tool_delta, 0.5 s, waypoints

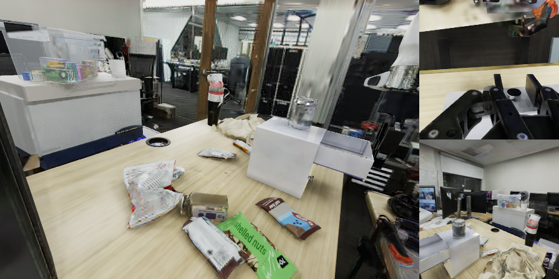R 430 198 436, -9 99 -12, -56 -16 -81, 34. Camera 334, 4 39 92, 99 -10 0

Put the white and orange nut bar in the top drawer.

R510503501502501501499
